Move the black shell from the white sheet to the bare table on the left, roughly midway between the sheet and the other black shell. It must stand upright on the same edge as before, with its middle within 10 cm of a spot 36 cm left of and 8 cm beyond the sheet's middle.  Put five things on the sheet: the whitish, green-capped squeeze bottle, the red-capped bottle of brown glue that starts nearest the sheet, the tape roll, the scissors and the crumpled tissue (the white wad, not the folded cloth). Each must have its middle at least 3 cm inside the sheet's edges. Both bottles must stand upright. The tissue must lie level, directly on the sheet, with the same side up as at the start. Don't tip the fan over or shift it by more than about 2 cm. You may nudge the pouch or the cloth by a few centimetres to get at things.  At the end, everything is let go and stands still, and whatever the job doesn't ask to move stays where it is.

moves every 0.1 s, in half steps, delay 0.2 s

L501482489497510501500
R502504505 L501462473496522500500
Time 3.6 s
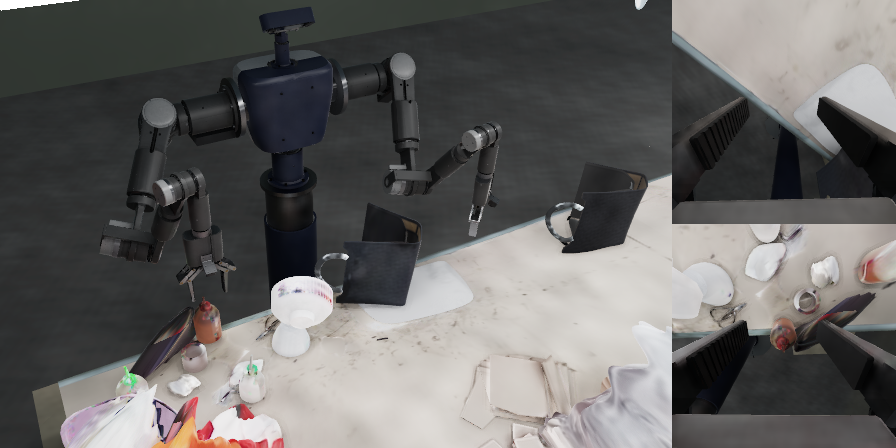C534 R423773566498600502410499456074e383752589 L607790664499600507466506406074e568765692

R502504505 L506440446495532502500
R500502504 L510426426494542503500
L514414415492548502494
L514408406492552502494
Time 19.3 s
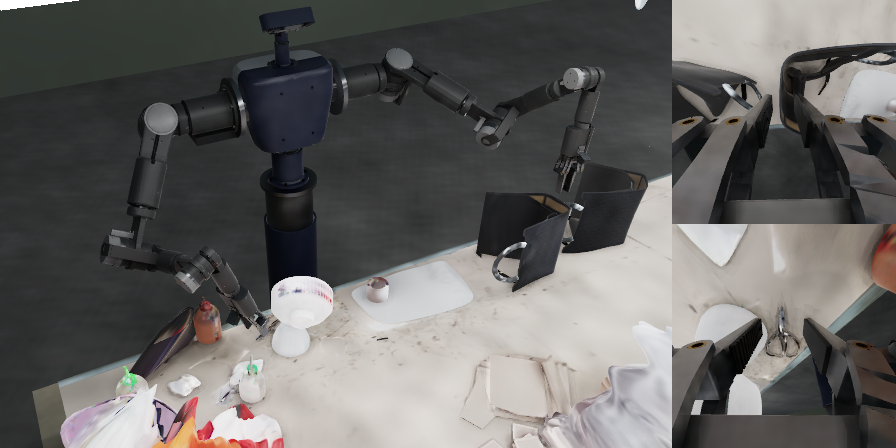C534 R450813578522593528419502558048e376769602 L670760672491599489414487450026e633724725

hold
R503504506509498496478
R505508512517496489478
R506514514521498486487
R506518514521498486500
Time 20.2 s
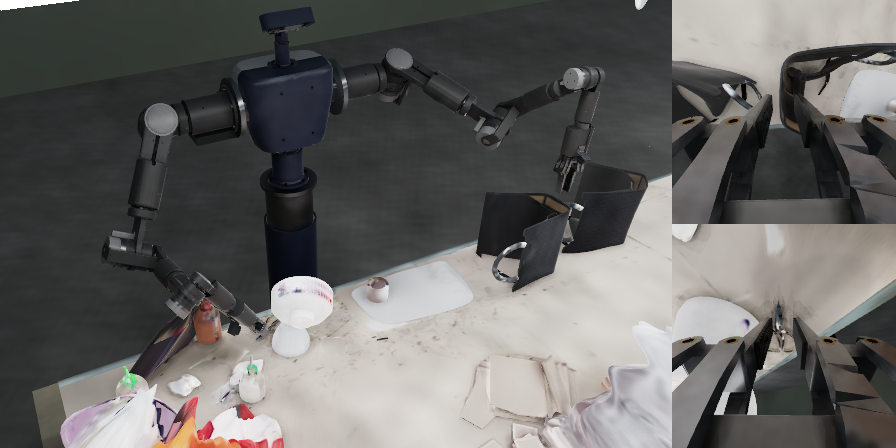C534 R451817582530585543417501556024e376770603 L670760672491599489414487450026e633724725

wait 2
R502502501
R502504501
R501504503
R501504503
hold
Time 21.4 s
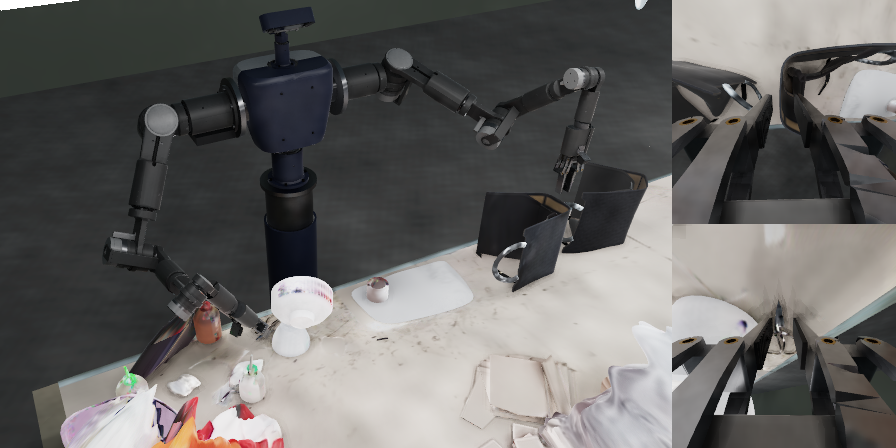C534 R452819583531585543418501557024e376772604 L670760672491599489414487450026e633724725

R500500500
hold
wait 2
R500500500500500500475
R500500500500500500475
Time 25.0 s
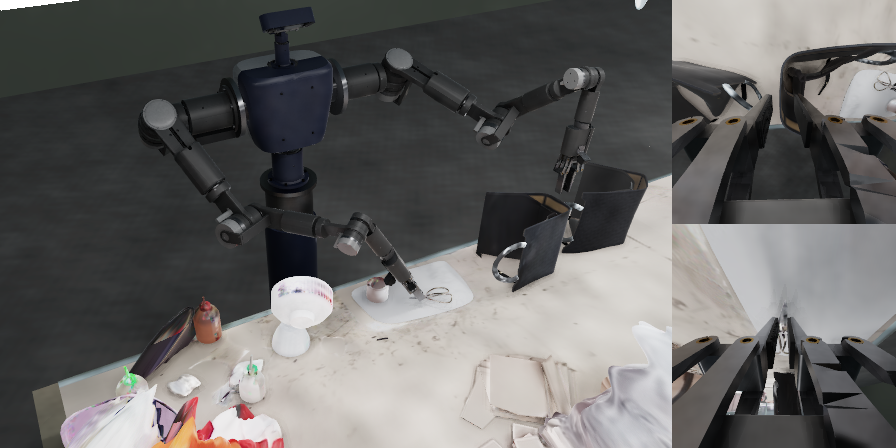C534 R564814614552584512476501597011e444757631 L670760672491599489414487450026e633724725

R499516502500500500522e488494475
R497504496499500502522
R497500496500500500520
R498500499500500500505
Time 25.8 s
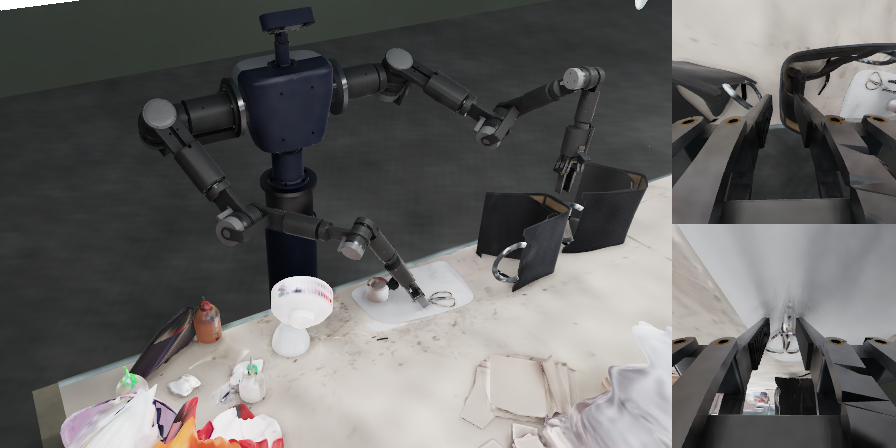C534 R566819615552584511478501597030e444755629 L670760672491599489414487450026e633724725

R478462495
R453440482497498505500
R431424472496496512500e474480443
R421416457493494512500e470470429
R407420445492492514500
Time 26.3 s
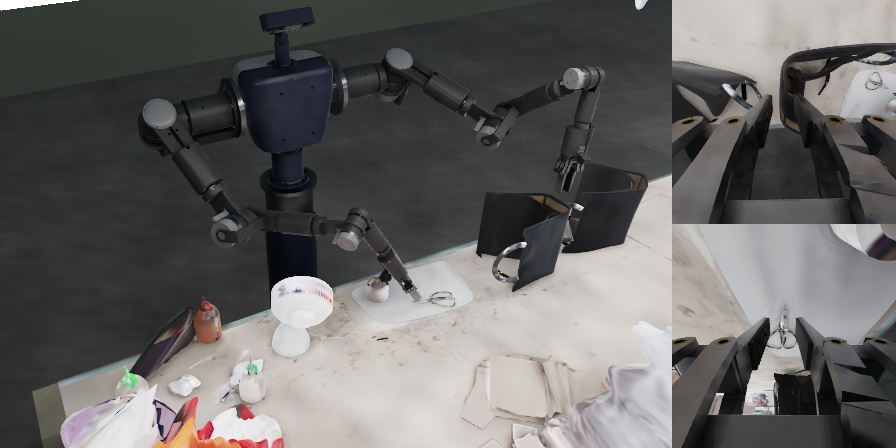C534 R558810614549586513476499597030e441756625 L670760672491599489414487450026e633724725

R404422446494494515500
R404426446493494517500
R404426446491494516500
R402424445491494516500
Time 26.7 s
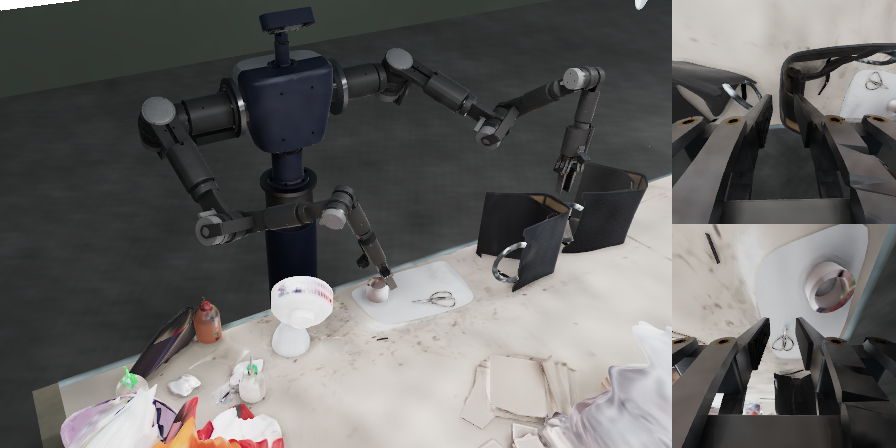C534 R538794606537592512471499596030e435749612 L670760672491599489414487450026e633724725

R402426445491492518509
R400426446490492519509
R399432448490492522524
R395436446489492524520
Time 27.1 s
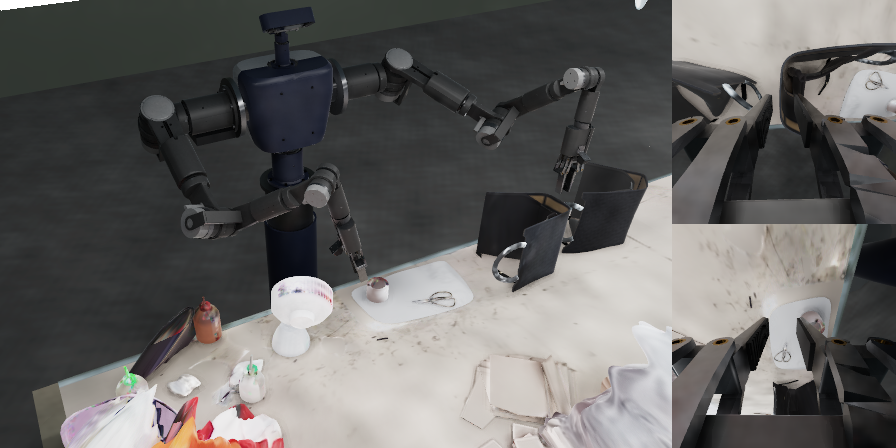C534 R517779596524597509465500594035e430740602 L670760672491599489414487450026e633724725

R392444444486492526531
R388454442484490530521
R386472441484490530514
R385486440481492531500
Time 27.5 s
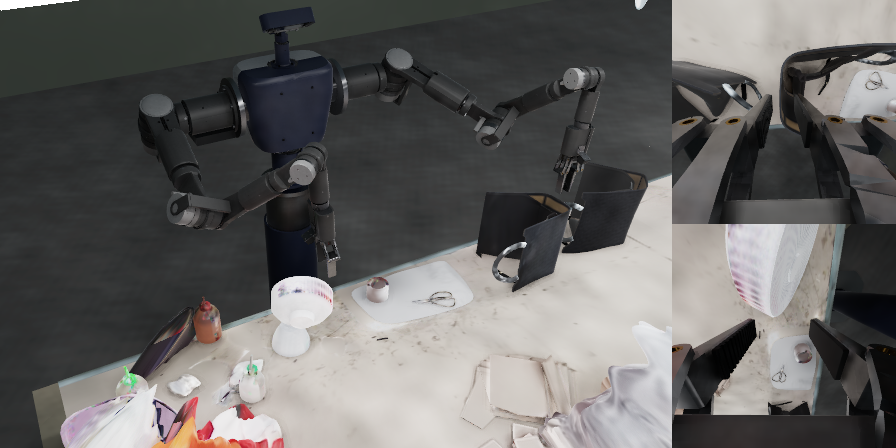C534 R494767586504600502458500591066e425729593 L670760672491599489414487450026e633724725

R383506439481492531500e458496477
R385524438483492532500e452510479
R390538439484494530500
R392552440483494527500
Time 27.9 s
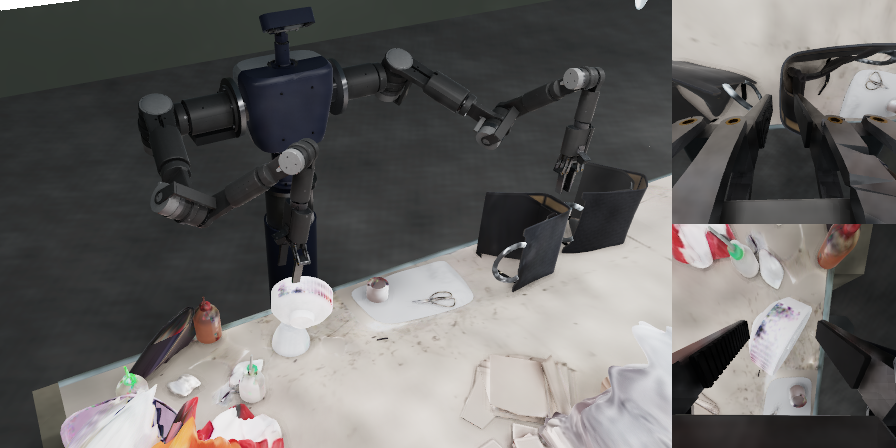C534 R470765573482598488451501587073e417724588 L670760672491599489414487450026e633724725

R393564441484494525500
R397570442486494522500
R401578444489494521500
R404582446490496519500
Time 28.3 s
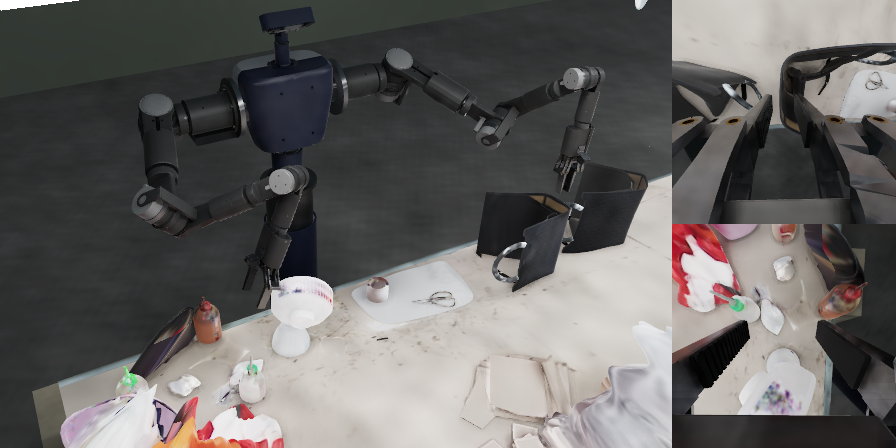C534 R448776561464590475446502584073e404729584 L670760672491599489414487450026e633724725

R409584449491498518500
R413588451491496516500
R416590453492496514500e441550513
R423586457493498512500e449548515
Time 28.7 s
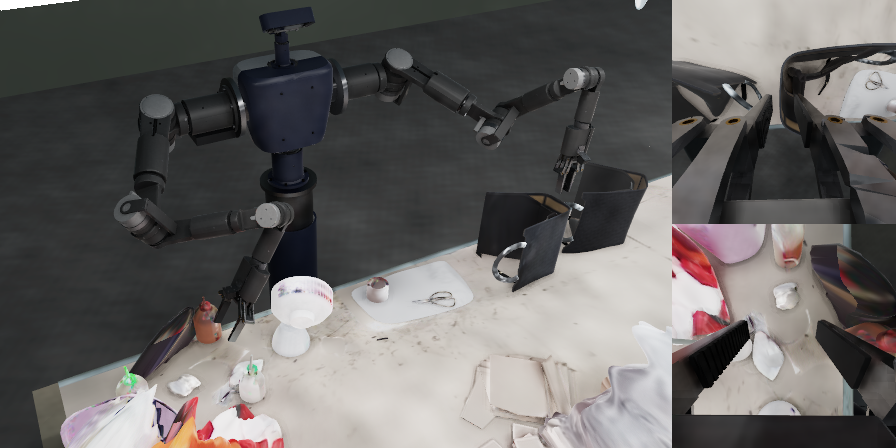C534 R430793549454582466443502582073e390736583 L670760672491599489414487450026e633724725

R443570474496500507500
R460550481
R480524491
R491506500
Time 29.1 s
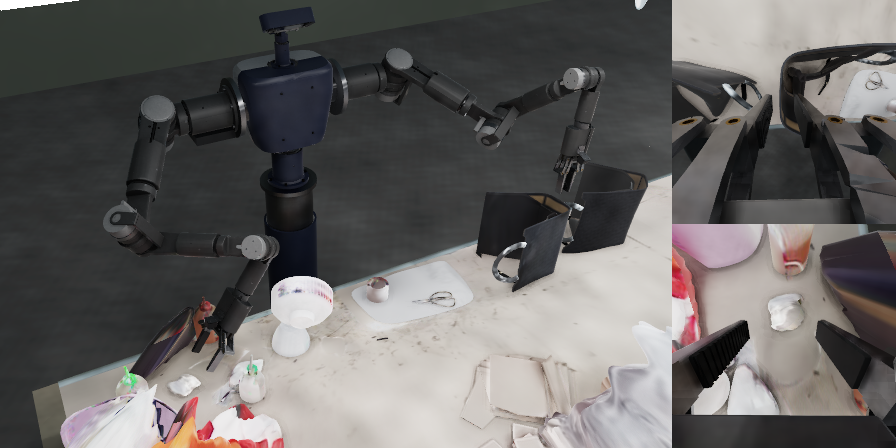C534 R417809540450578462441502581073e381743586 L670760672491599489414487450026e633724725

hold
hold
R483510498499488502500
R467518494499476502500
R459530487499484502500
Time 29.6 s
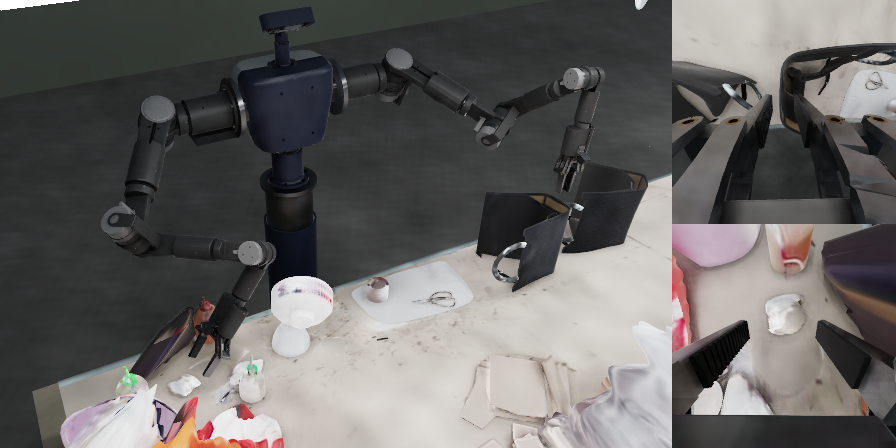C534 R415811540450577461440502580073e378744586 L670760672491599489414487450026e633724725

R463538480500494500500
R472538480
R475534482
R482520491
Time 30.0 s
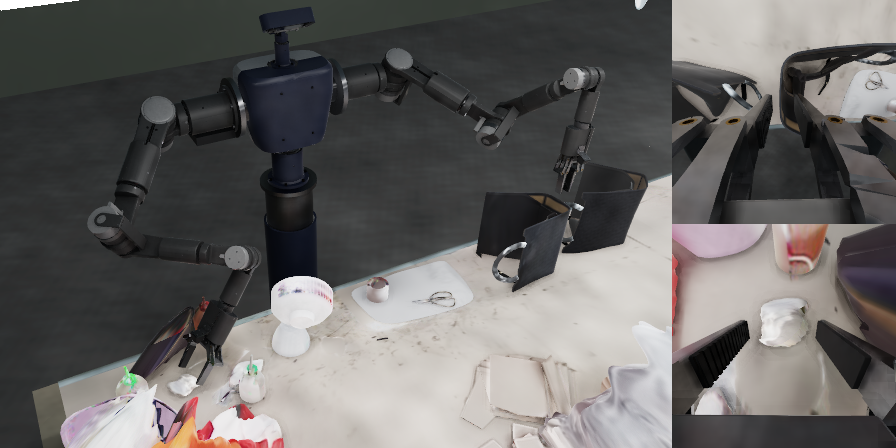C534 R409817536455577456432502573073e369745587 L670760672491599489414487450026e633724725

R490510497
R496504498500500500495
R498500499500500500495
R500498500500500500495
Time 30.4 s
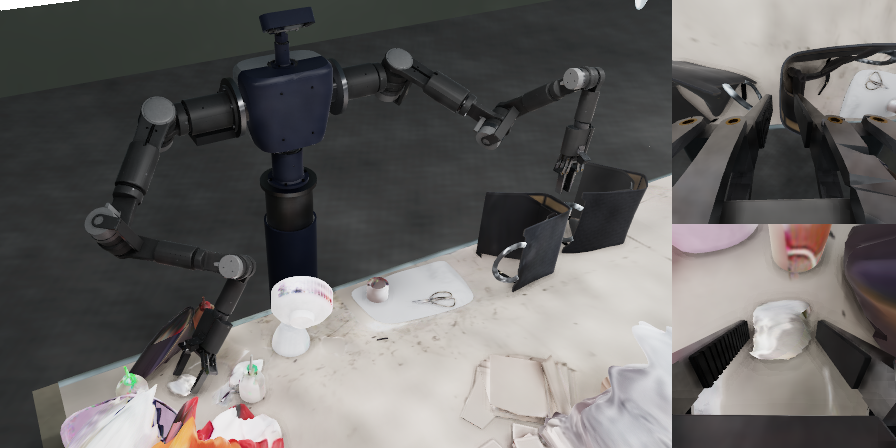C534 R406821534455577456432502573073e367746588 L670760672491599489414487450026e633724725

R500500500500500500492
R500500500500500500492
R500500500500500500492
R499502502499502502492
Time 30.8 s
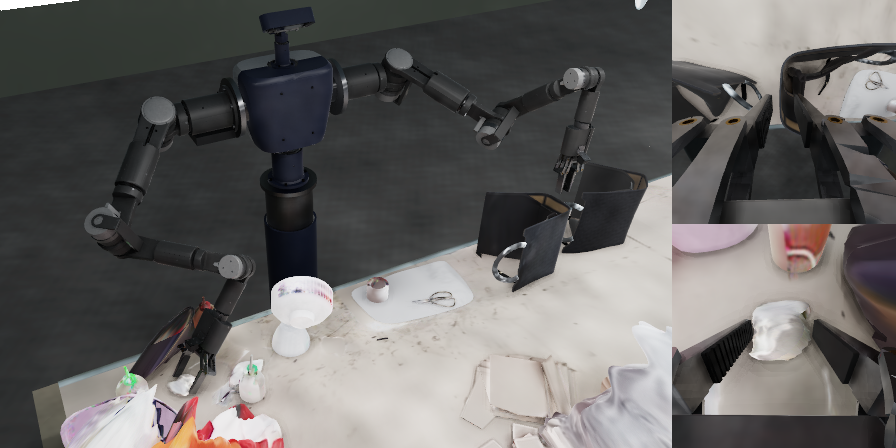C534 R406821535454577456432501573065e366746588 L670760672491599489414487450026e633724725

R499500502499502502492
R500500500500500500495
R500500500501500498495
R500500500500500500506
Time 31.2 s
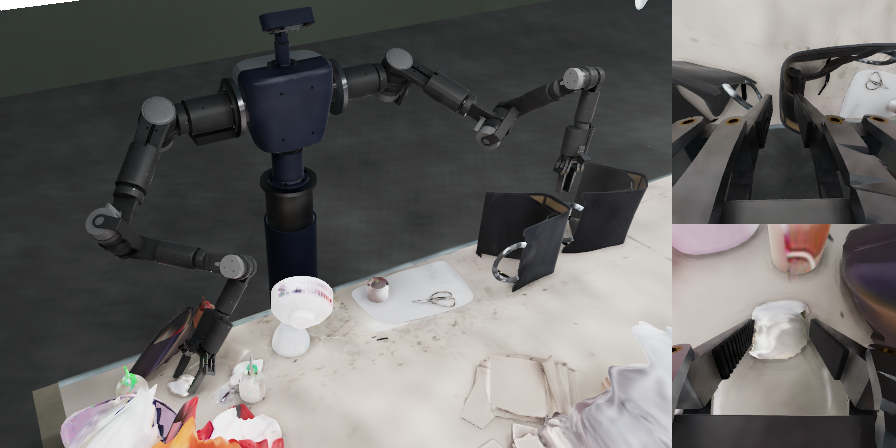C534 R406821534454577456432501573061e367746588 L670760672491599489414487450026e633724725

hold
hold
hold
R498480499
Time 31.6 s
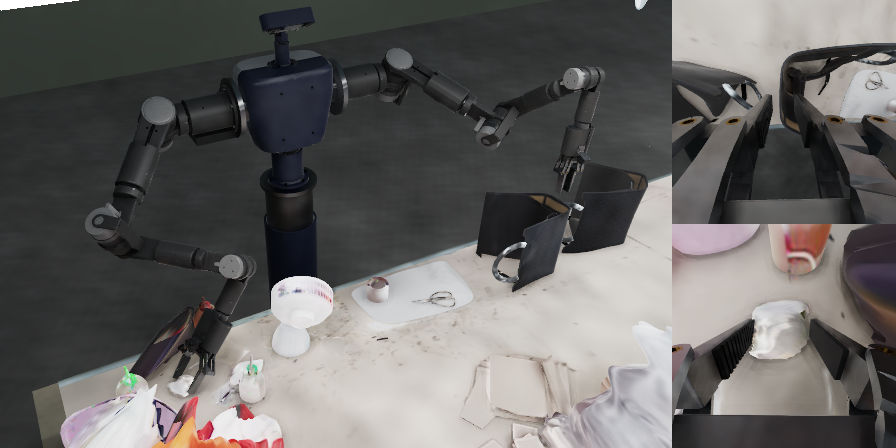C534 R406821534454577456432502573061e367746588 L670760672491599489414487450026e633724725

R498460499
R521448502
R543442505
R571428511
R590414514
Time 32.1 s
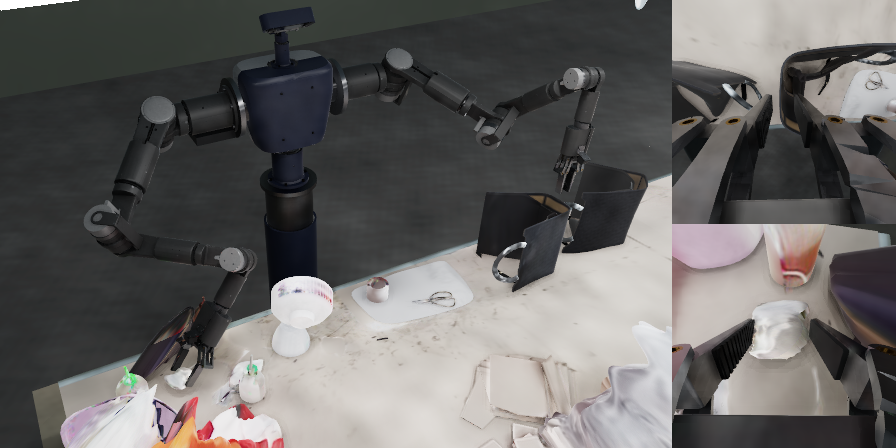C534 R407814535452576456433500574061e369743586 L670760672491599489414487450026e633724725

R603410519
R607406521499494497500
R609410522499482497500
R610412523499472497500e576468502
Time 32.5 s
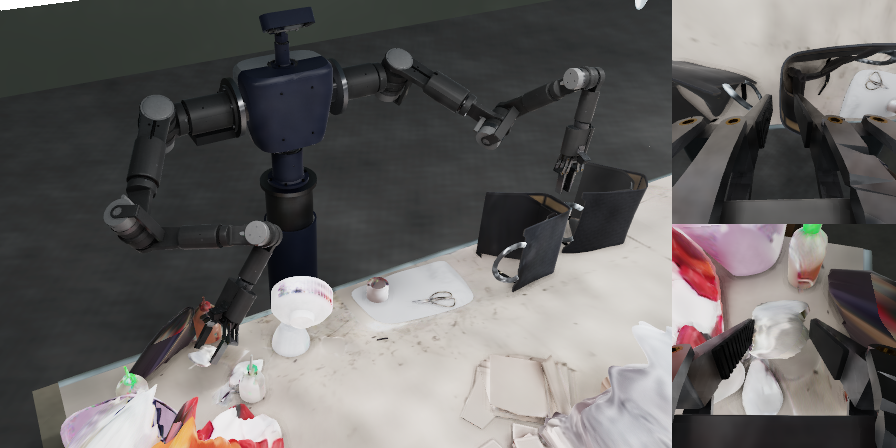C534 R424796539453576456432500574061e384738584 L670760672491599489414487450026e633724725

R610418527498464499500e568472505
R612424533500462500500
R615424535500456500500
R618428538499452497500
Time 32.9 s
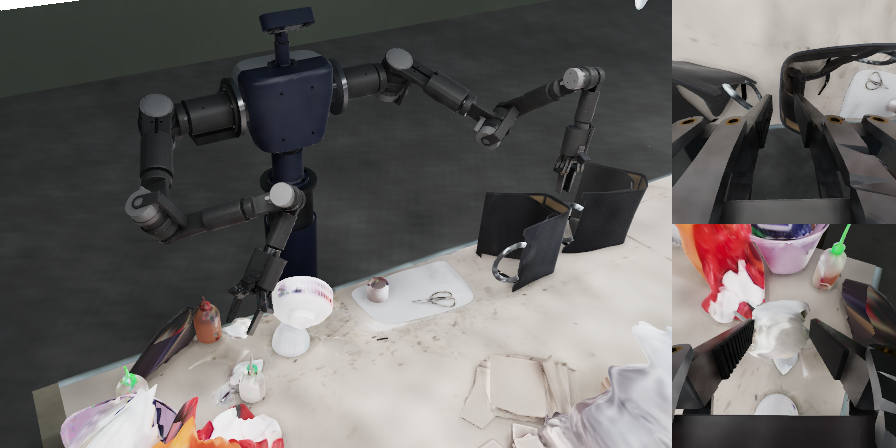C534 R447779545463577448418500558061e399731584 L670760672491599489414487450026e633724725

R616442546499448497500
R619450553498442499500
R618464559498436499500
R615476564498436499500
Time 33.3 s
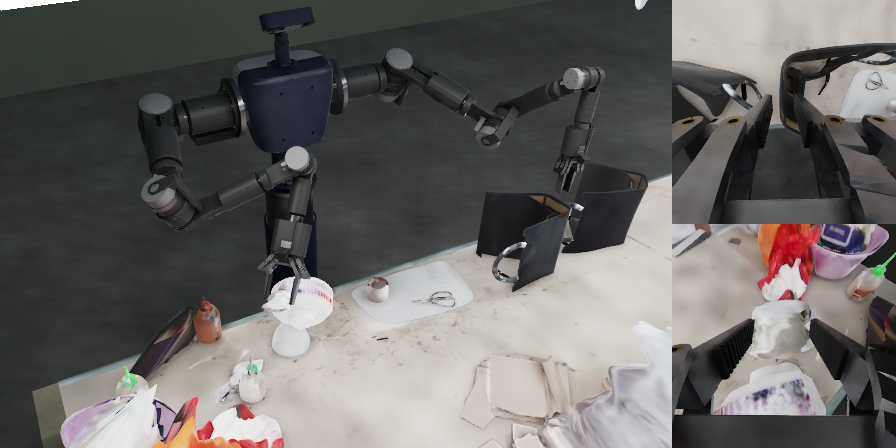C534 R471766554485577438403500524061e409723585 L670760672491599489414487450026e633724725

R611494573500436500500e514510508
R608508578500434500500e508520506
R601526582501438498500
R597534582501440498500
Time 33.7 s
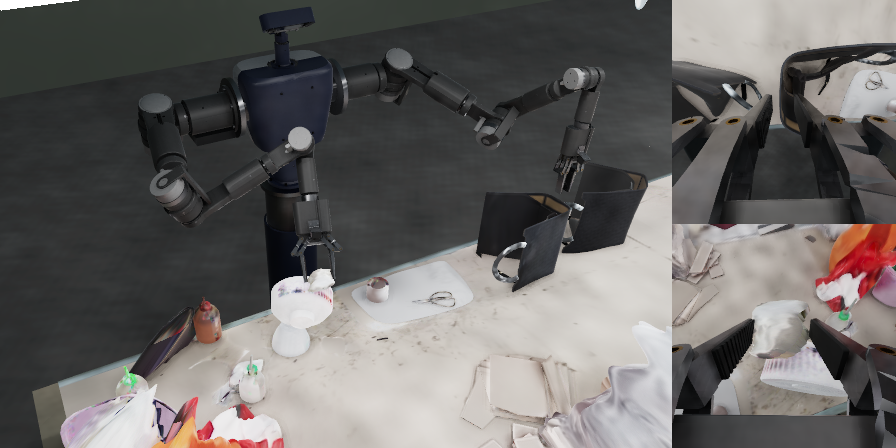C534 R496761568517576437403500474061e413721586 L670760672491599489414487450026e633724725

R590546587500442500500
R587552588500444500500
R584560588502448501500
R579560586502452501500
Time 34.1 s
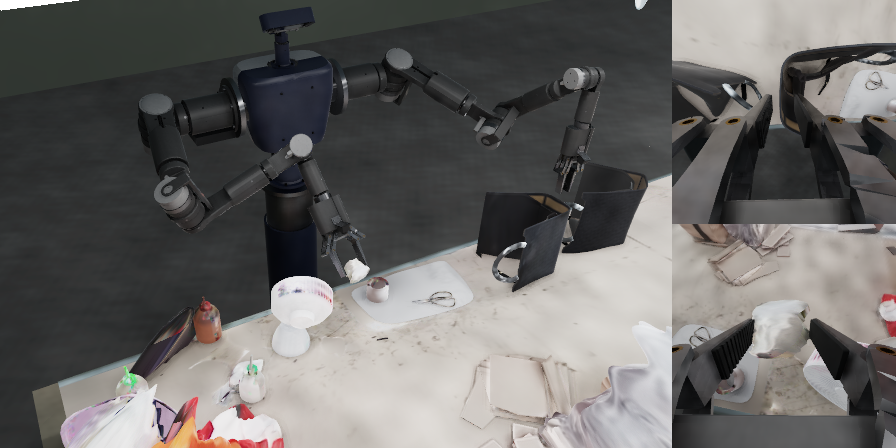C534 R517769586544575451425501434061e414727587 L670760672491599489414487450026e633724725

R578566587501454503500
R576568586502456501500
R574570587502458501500
R574572590502460501500
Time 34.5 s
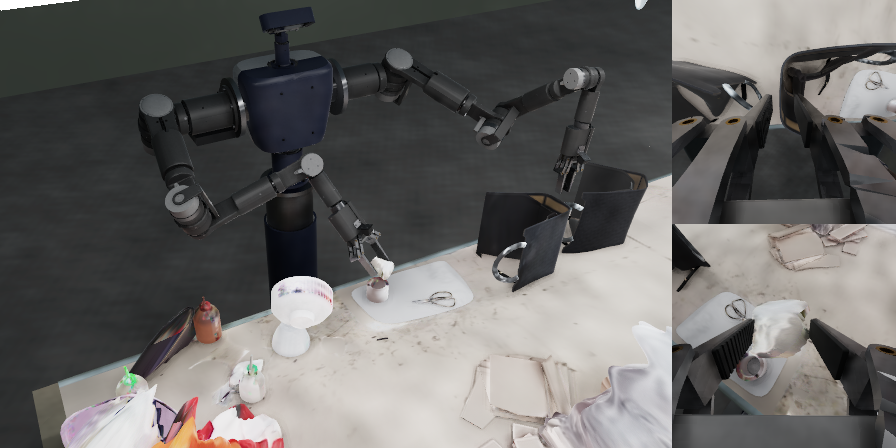C534 R535781604558576470455500411061e417734591 L670760672491599489414487450026e633724725

R576572591500462500500
R574572587500466500500
R572574586501468503500
R574572587502468501500e553540567
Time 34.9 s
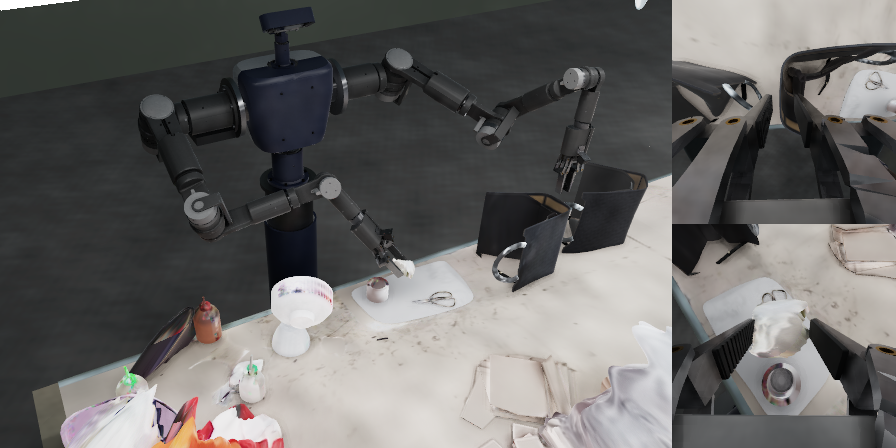C534 R552795622564576489484499401060e423741599 L670760672491599489414487450026e633724725

R569568583502478501500e553542574
R563570581504488502500
R546550563502494501500
R527538542
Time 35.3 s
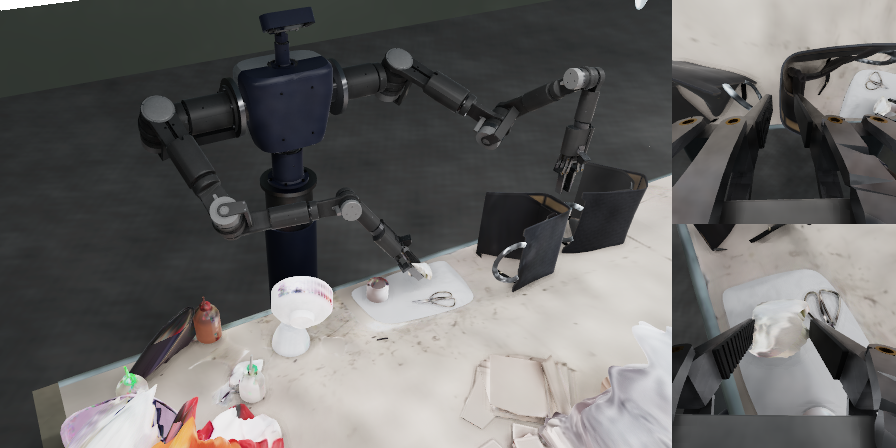C534 R567811639565576502504499400060e434748611 L670760672491599489414487450026e633724725

R512530520
R502528508
R499516502500498500515
R500504500500498500515
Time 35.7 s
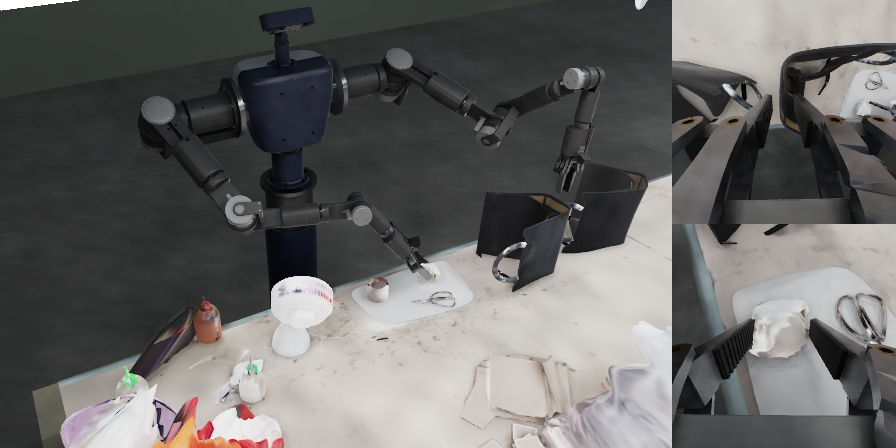C534 R573818646565576503505500400060e439751619 L670760672491599489414487450026e633724725

R501500498500500500512e497508505
Re497510505
hold
hold
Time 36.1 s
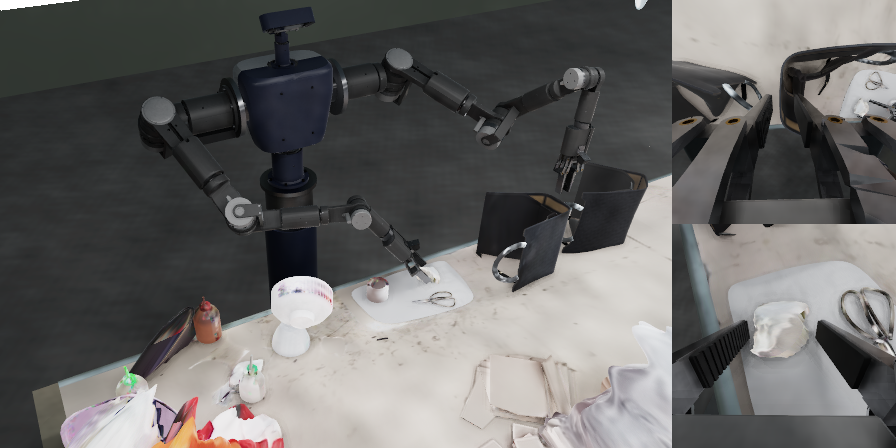C534 R572820646564576504506499400073e439752620 L670760672491599489414487450026e633724725

hold
R485484499
R470466497
R446444482499504502500
R428428470499508502500
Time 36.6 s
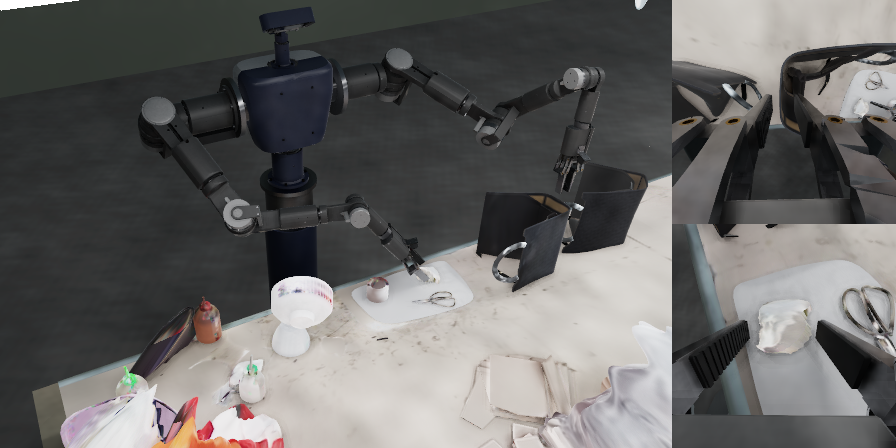C534 R570818647564576504506501400073e437752618 L670760672491599489414487450026e633724725

R418424445499508502500
R412432423497510505500
R414438406497512505500e435482440
R416444398500514504500e432484445
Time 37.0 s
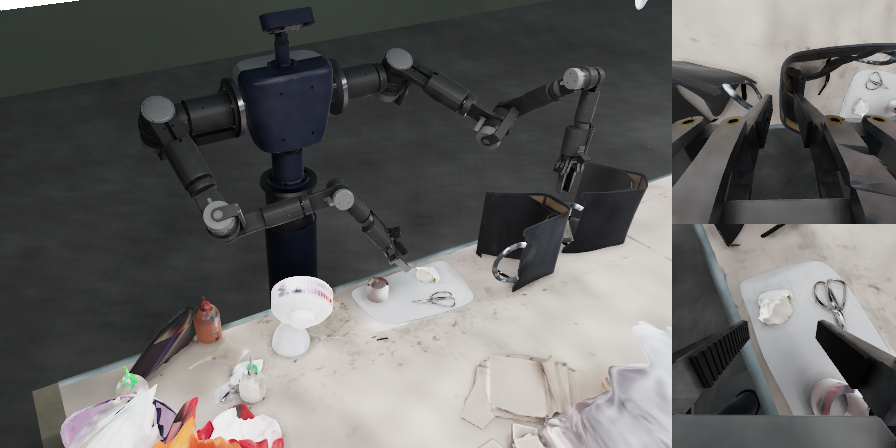C534 R554805640562579501501501400073e428749606 L670760672491599489414487450026e633724725

R416446394501516507500
R418446390499516506500
R422444392499516506500
R420442391500518509500
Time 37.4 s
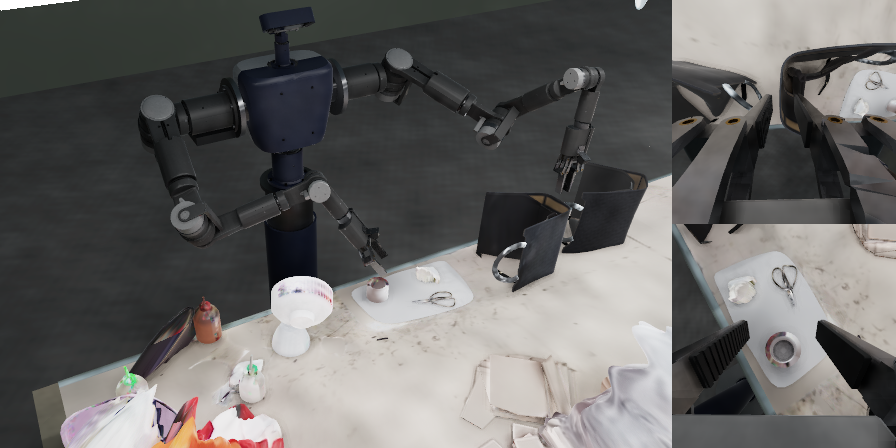C534 R536793621557582495491501400073e414743594 L670760672491599489414487450026e633724725

R423440390500520509500
R423438393501520507500e448462470
R422436397501522507495e451462473
R421436398501524510495
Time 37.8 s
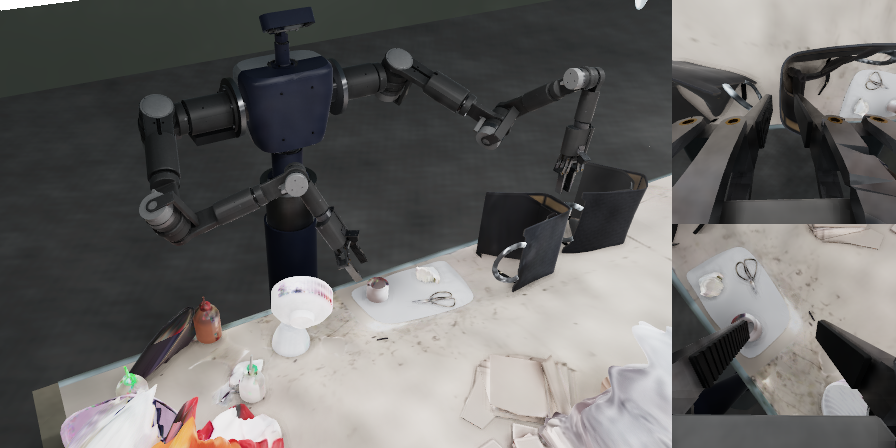C534 R519782599550586489478501402073e403733585 L670760672491599489414487450026e633724725

R417436401501526510495
R415438404502528508492
R405452406502528508492
R398462407504530509494
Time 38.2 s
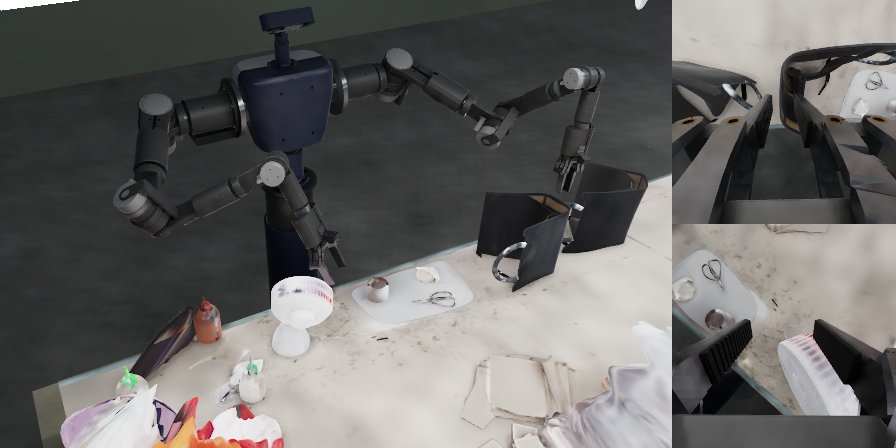C534 R502769580541589483461500408067e393725580 L670760672491599489414487450026e633724725

R392484410505530507500
R390500414503526506500
R385522413502524505500
R388538417503522504500e418526508
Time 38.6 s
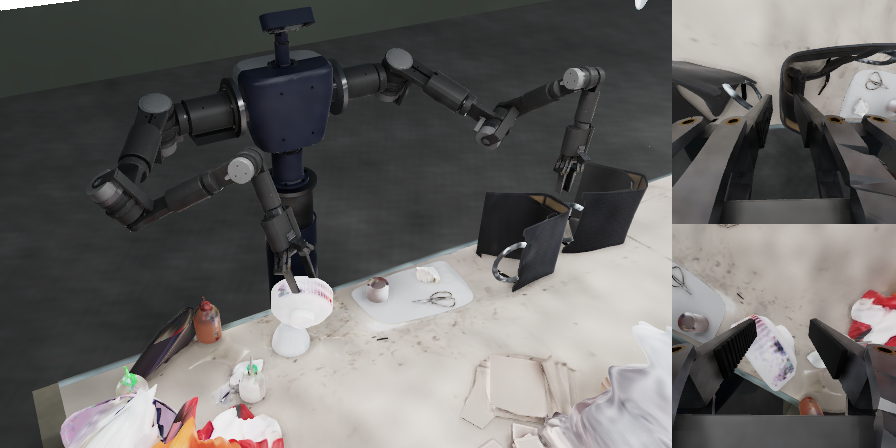C534 R481763562532592478443500418060e380719578 L670760672491599489414487450026e633724725

R392552422504520505500e423534513
R396562424504518505500
R409562433503514504500
R422558442502510501500
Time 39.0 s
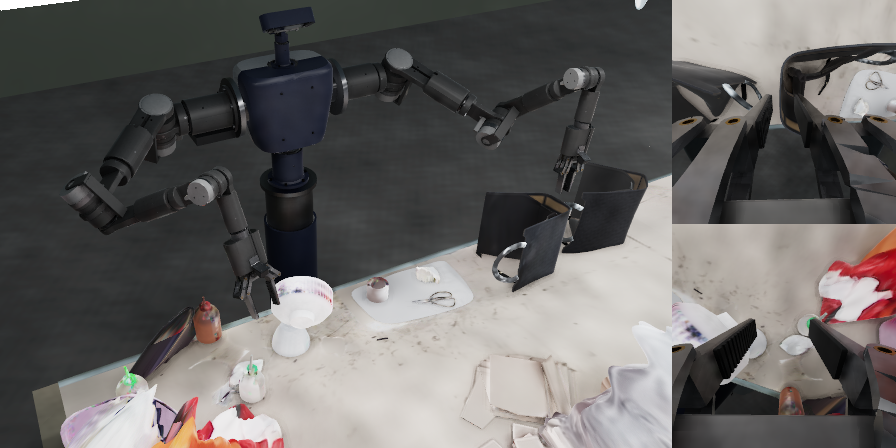C534 R459771545526594476432500427060e364722579 L670760672491599489414487450026e633724725

R453550461
R478544477
R495522493
R498508499
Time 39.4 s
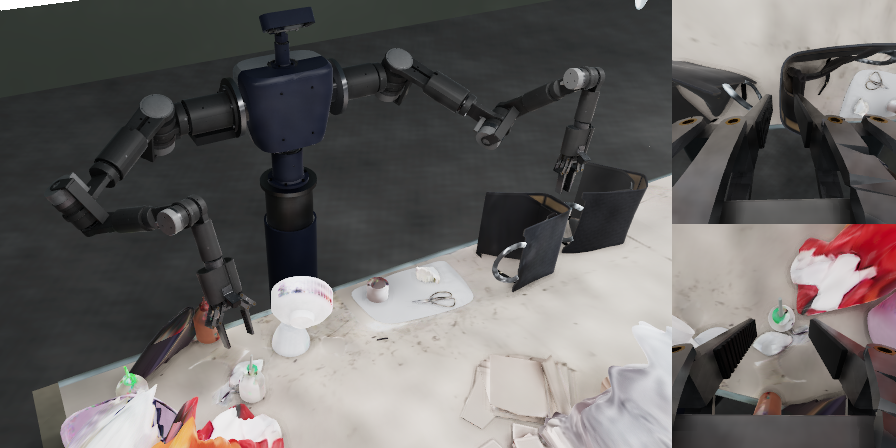C534 R446781534524594475427500431060e353725582 L670760672491599489414487450026e633724725

hold
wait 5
R506518501
R512536499
R516558495
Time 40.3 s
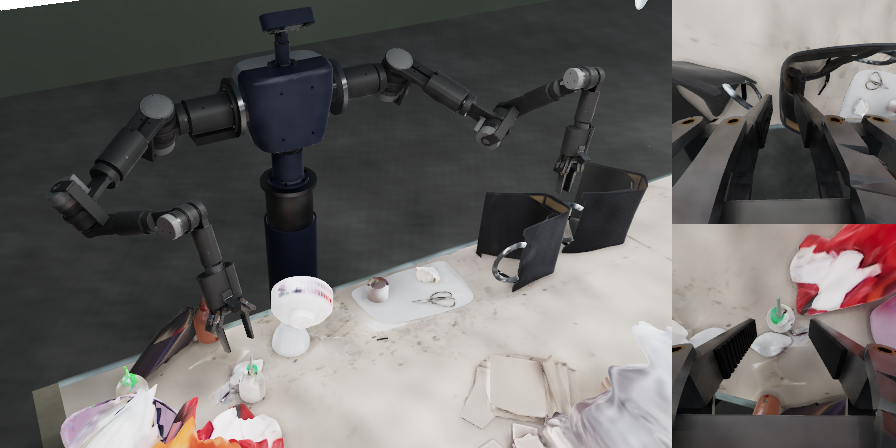C534 R446784533524594475427500431060e353727583 L670760672491599489414487450026e633724725

R518572492
R514564494
R510548494
R507534495
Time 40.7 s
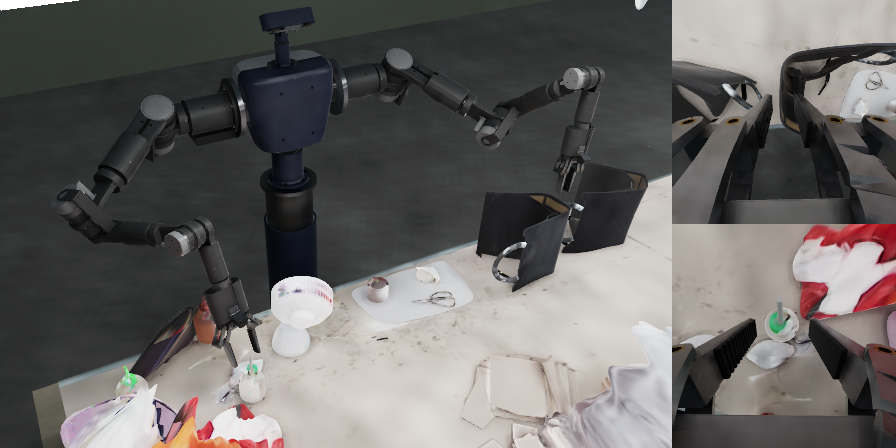C534 R449795531524594475427500431060e356732583 L670760672491599489414487450026e633724725

R506526497
R504514497500500500460
R500504500500500500460
R499500502500500500460
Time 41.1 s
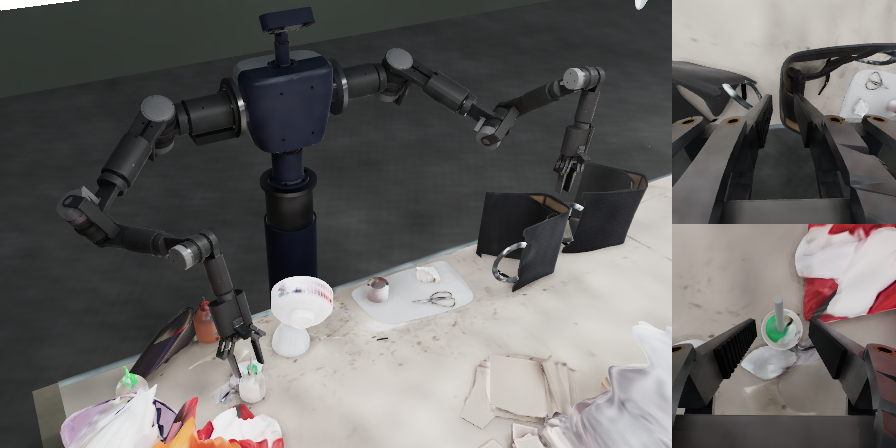C534 R451801530524594475427500431054e358735584 L670760672491599489414487450026e633724725

R499500502500500500468
R500500500500500500468
R500500500500500500468
R509482505
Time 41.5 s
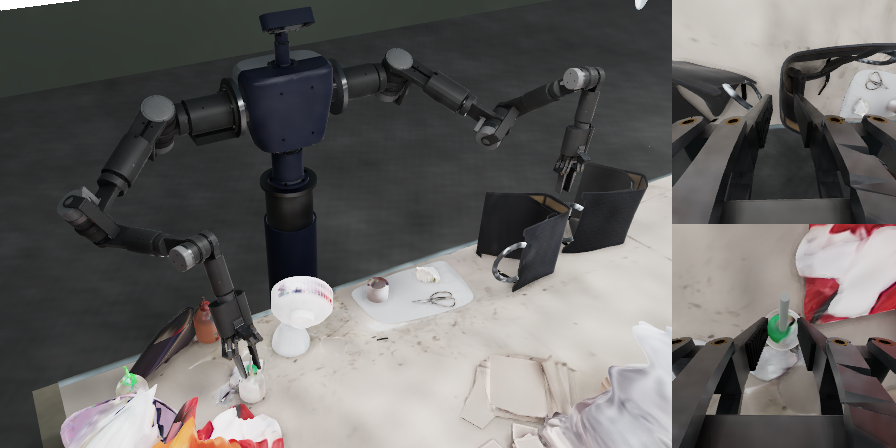C534 R451801530524594475427500431033e358735584 L670760672491599489414487450026e633724725

R516462509
R541442522
R564422530
R594432541
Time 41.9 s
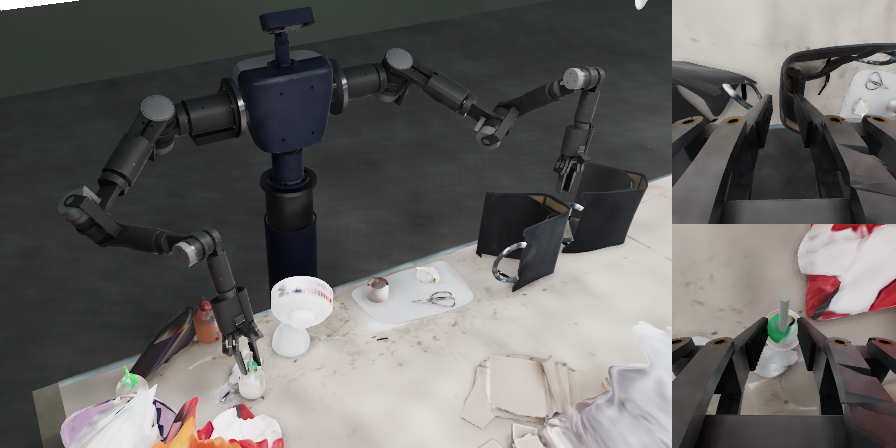C534 R452798532522594476427500432033e360734583 L670760672491599489414487450026e633724725

R612450549
R625466551
R627476550e623502507
R629480556500494500490e626504515
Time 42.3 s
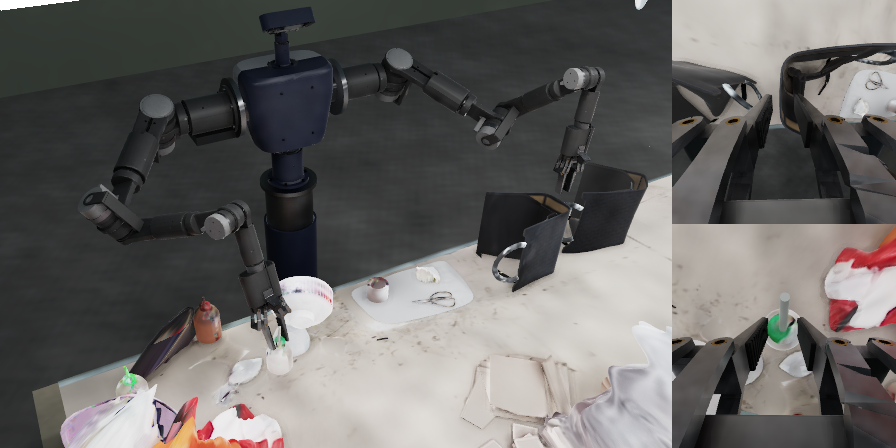C534 R471786540523594475427500432033e376730581 L670760672491599489414487450026e633724725

R629484560501492498490
R625484567501484498490
R617486574500476500490
R608494583500472500490
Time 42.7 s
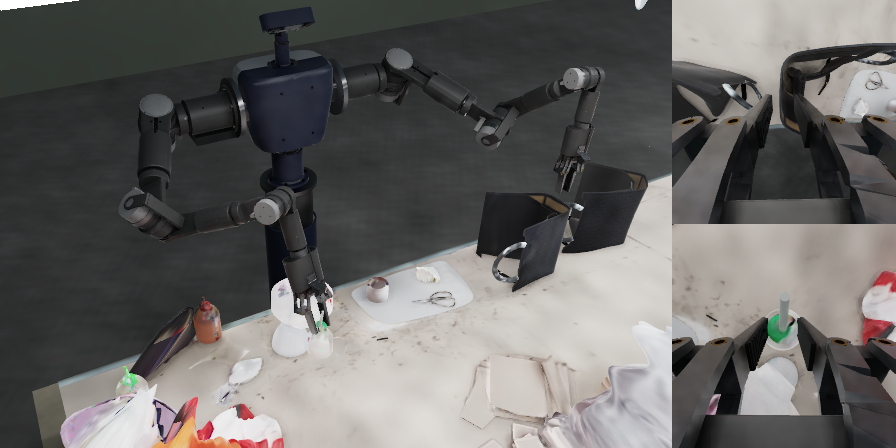C534 R496783551524594476430500429033e400730583 L670760672491599489414487450026e633724725

R603500592500470500490
R591508597500472500490
R587514604501474498490e569518544
R579522606501474498490e566524547
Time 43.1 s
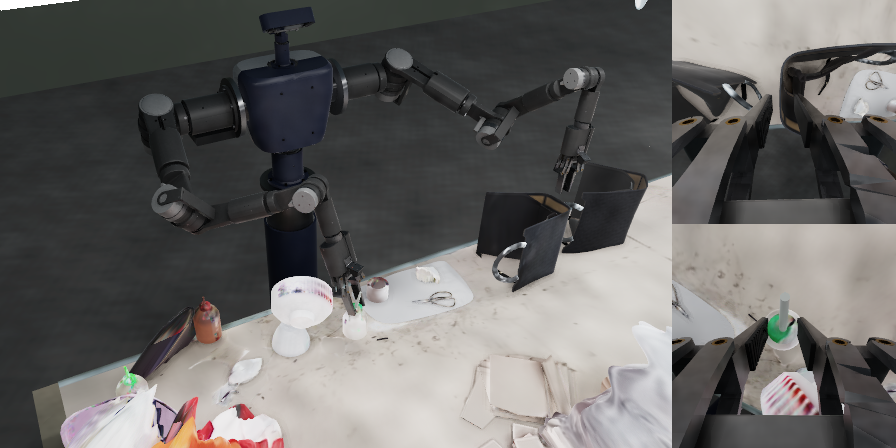C534 R518783568528594482445500416033e417728589 L670760672491599489414487450026e633724725

R578530612503474499490
R572534611502476501490
R569536612500478500490
R560540605500478500490
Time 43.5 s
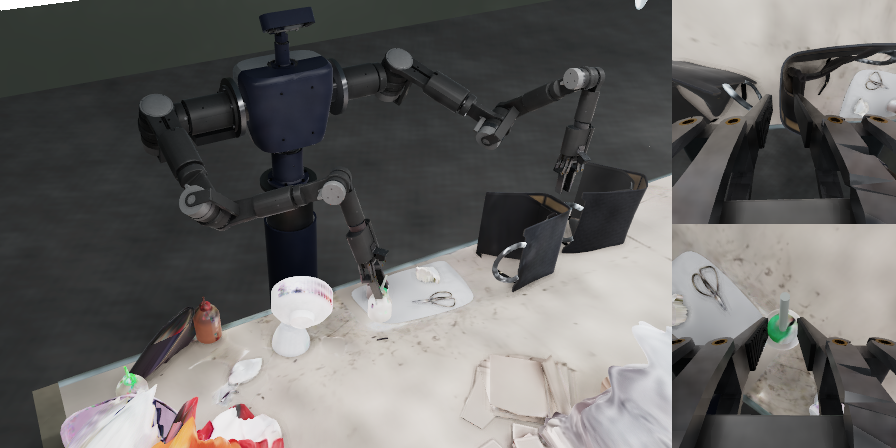C534 R534787588532594487462500408033e430732598 L670760672491599489414487450026e633724725

R549540595500478500490
R532536563500484500490
R518532539502488501490
R507528517
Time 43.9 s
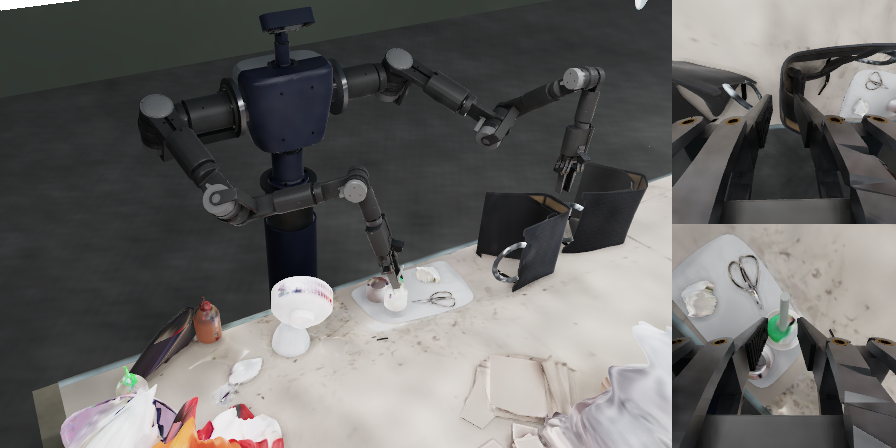C534 R546795608534594492476500403033e438735607 L670760672491599489414487450026e633724725

R502526505
R499514502500500500522
R499502502500500500522
R500500500500500500520
